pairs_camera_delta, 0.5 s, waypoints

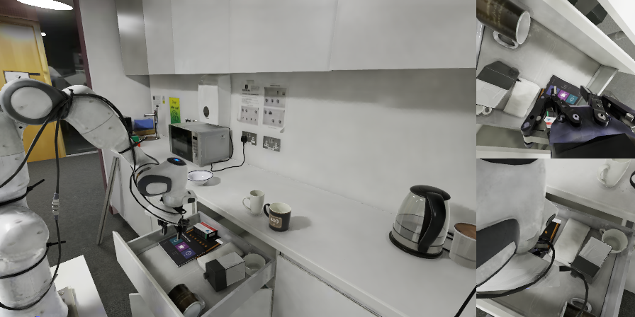R -276 320 970, -16 92 36, -94 -25 22, 60. Camera 578, 2 -95 -30

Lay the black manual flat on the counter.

position x=+15 y=+75 z=+40 rotation rx=-7.1 ry=-0.6 rz=+3.4 grip=-1
